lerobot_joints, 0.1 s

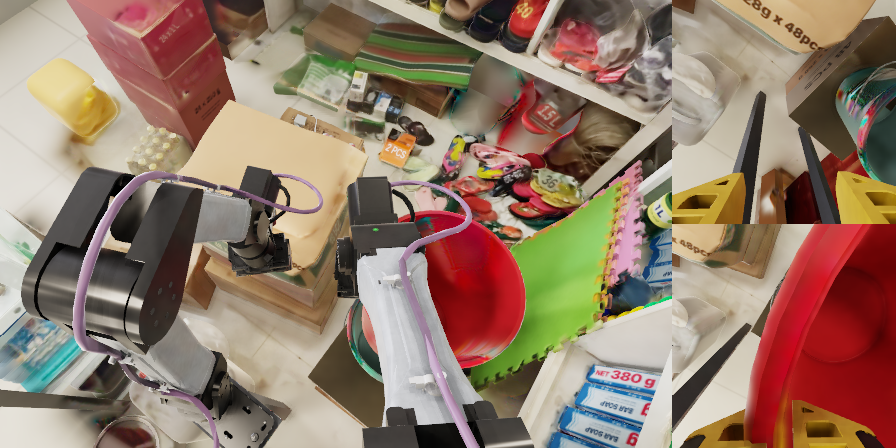R joints 39 104 70 -46 1 7, 279 68 60, 15 9 -98, 53 -85 0, 5. L joints 23 99 35 -21 2 -20, 227 250 -44, 10 1 -100, 68 -74 6, 42. Camera 89 -9 702, 34 25 -91, 59 -81 0
{"right_j1.pos": 39.4, "right_j2.pos": 103.7, "right_j3.pos": 69.6, "right_j4.pos": -45.9, "right_j5.pos": 1.3, "right_j6.pos": 7.5, "right_grip.pos": 6, "left_j1.pos": 22.7, "left_j2.pos": 99.2, "left_j3.pos": 35.2, "left_j4.pos": -20.7, "left_j5.pos": 1.8, "left_j6.pos": -19.8, "left_grip.pos": 45}

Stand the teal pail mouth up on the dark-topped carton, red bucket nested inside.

{"right_j1.pos": 40.7, "right_j2.pos": 104.8, "right_j3.pos": 68.4, "right_j4.pos": -45.5, "right_j5.pos": 3.6, "right_j6.pos": 9.9, "right_grip.pos": 0, "left_j1.pos": 26.1, "left_j2.pos": 98.3, "left_j3.pos": 37.5, "left_j4.pos": -22.5, "left_j5.pos": 4.3, "left_j6.pos": -14.0, "left_grip.pos": 45}
